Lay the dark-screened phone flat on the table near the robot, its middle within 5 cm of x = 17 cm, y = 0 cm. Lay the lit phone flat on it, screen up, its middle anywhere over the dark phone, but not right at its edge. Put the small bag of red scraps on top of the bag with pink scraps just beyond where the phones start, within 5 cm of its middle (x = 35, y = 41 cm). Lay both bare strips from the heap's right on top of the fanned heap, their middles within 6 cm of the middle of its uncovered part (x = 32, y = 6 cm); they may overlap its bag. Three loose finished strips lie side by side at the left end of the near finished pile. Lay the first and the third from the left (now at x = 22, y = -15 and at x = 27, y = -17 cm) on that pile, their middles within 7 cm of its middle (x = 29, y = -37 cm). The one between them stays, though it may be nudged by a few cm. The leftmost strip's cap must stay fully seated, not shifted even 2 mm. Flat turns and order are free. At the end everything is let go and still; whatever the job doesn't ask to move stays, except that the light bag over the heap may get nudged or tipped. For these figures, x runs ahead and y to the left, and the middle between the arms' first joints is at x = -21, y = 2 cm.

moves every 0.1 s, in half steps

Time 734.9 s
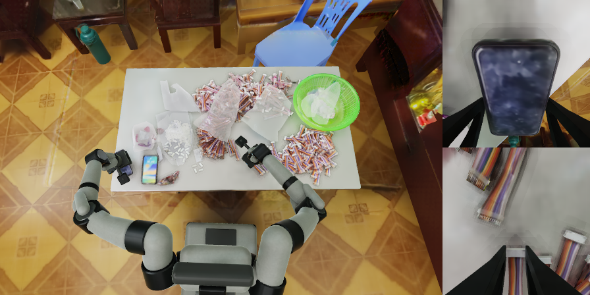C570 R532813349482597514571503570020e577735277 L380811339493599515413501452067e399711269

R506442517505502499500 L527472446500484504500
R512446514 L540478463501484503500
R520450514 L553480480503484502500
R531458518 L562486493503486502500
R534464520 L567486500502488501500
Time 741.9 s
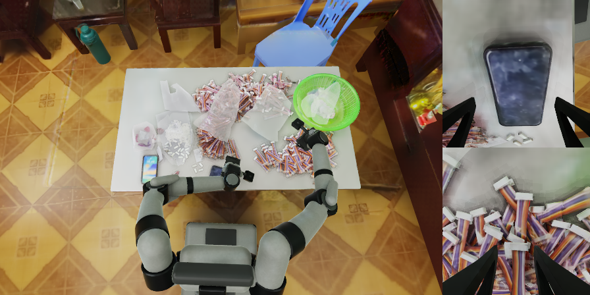C570 R595805366483597517575502566039e581719280 L505811329485599507467502405089e441732291

R496446502 L451452501499532502500
R481460500501504498500 L423478496497528505500
R470474496 L418492498498524503500
R457490493 L419498496499524502500
R456498492500502500500 L418498498499524502500
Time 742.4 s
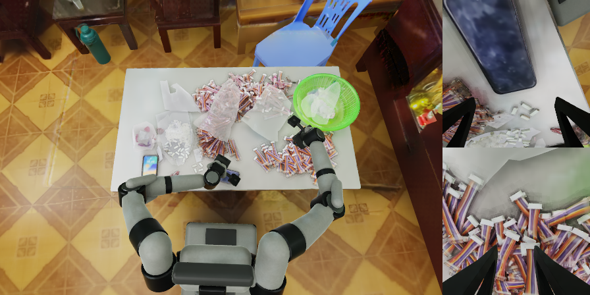C570 R587798366484597517576501565039e584715278 L490806330486598511445501417089e424721288

R458502492 L419498499499524502500
R459504490499504497500 L419498499499524502500
R454510487 L420496497497524501500e449448468
R452510488 L420496497497524501500
R453508489500502500500 L422494498499524502500
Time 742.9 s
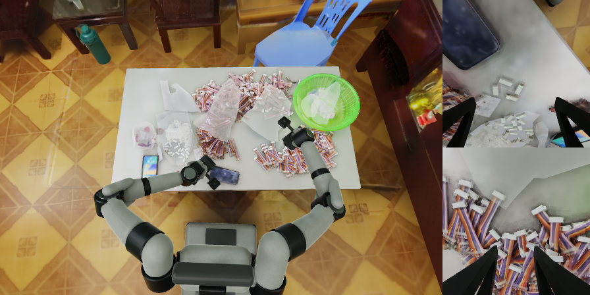C570 R577798364485597518578500563039e585716277 L472805330488598513427500432089e412710280

R453508489 L421496500501524503500
R452510488498502499500 L423498496500524500500
R452510490498502499500 L421496500500524500500
R448510490499502502500 L416496501501522503500
R445508491 L416496501501522503500
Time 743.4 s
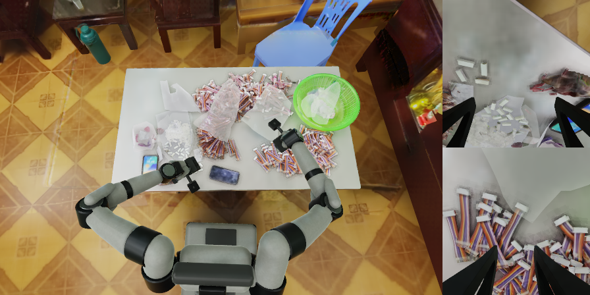C570 R566800362486597517579500561039e584719277 L455804329492598515414501450089e404702272

R449508488500502500500 L419496499499524502500
R451504492 L418496500499524502500
R447506492500502500500 L420496501501524503500
R450508491 L421496500502524501500
R447506492499502502500 L421496500500524500500
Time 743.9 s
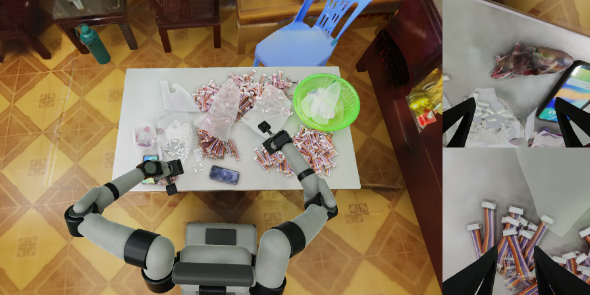C570 R555801360487598518581500559039e581724278 L437804329496599516404501471089e401696267

R447506492 L418494500499522502500
R449510493500502500500 L422492503501522503500
R451514492 L429494502502522501500
R466510494 L453496500500514500500
R475514499499502502500 L461504500500512500500
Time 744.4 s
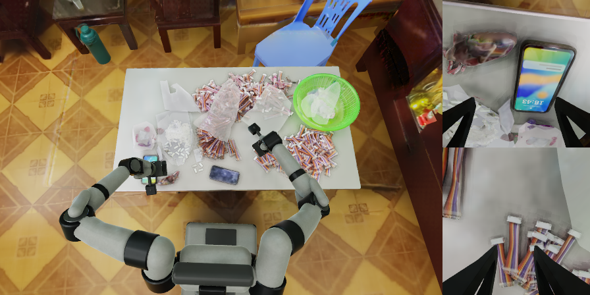C570 R545804358487598517581500558039e578729280 L421803330498598518401500489089e400694264

R482516503 L462510501498516499500
R478520501 L459510503499514502500
R488520497 L473510498497510501500
R496516500 L488514500
R501514503e494492506 L495518504
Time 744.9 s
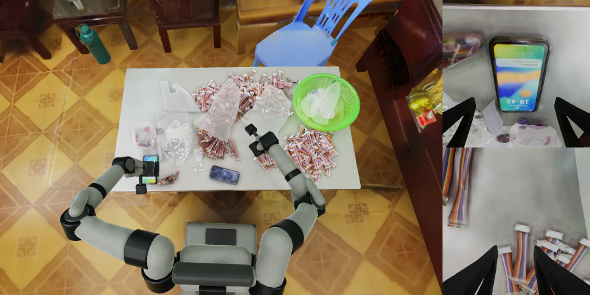C570 R541807359487598517582501557039e575732281 L413805331498598518400499497089e400695265

R501514503e496492507 L501520503
R500508504 L503516502
R498500511 L500512504
R497502510 L500512504
R498504508 L501512503
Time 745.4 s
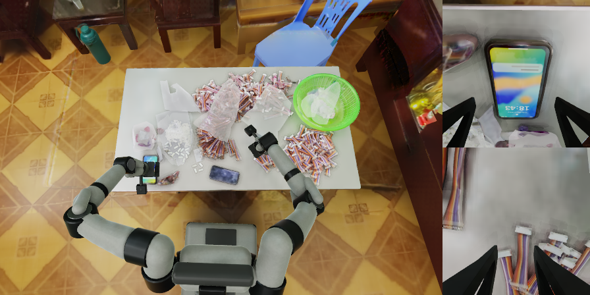C570 R541809358487598516582501557039e574731281 L412808331499599517400499497089e400698266

R499506506 L501512503
R499504506 L500510504
R499502506 L500506504
L503504502
L503502502
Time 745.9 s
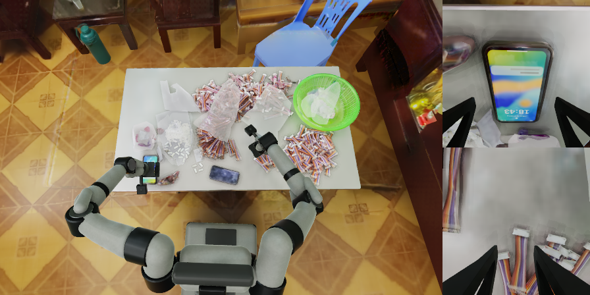C570 R541810359487598517582501557039e574731282 L412809331499599517400499497089e401699267

hold
hold
hold
hold
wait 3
R500510504500502500500 L498508508
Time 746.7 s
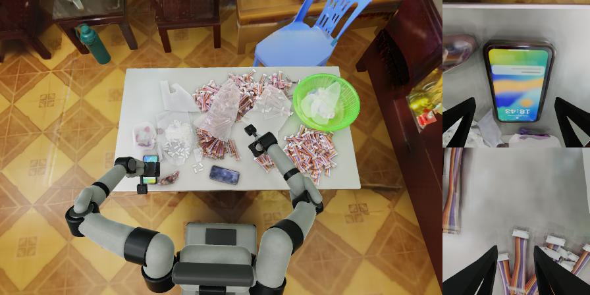C570 R541810360487598517582500557039e573731282 L412810332499599517400499497089e401699267

R500518512500506500500 L495518516
R499514509 L497516512
R498512508 L501516505
R500516507502504501500 L500514507
R500518507 L498516508
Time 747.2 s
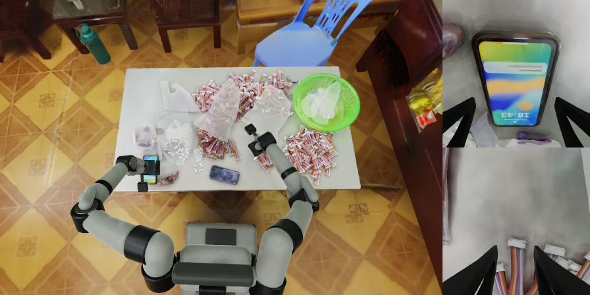C570 R541814362488598518584500555039e571733283 L412813335499598517400499497089e402703270

R498512503 L500510504
R499510502 L499510502
R500510500 L499510502
R500514500 L500510500
R498514499 L500510500
